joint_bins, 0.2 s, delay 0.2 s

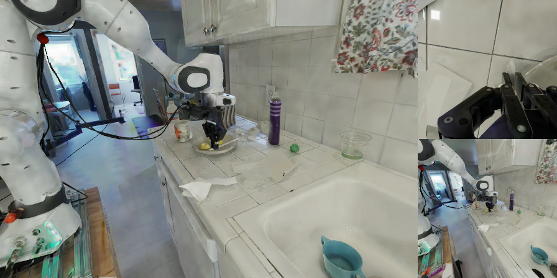R joints -6 15 1 -119 0 134 -8, 577 -59 281, 0 -1 -100, -5 100 -1, 12. Camera 172 -698 614, 47 80 -37, 84 -53 -7

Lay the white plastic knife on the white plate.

133 132 129 131 127 129 140 1
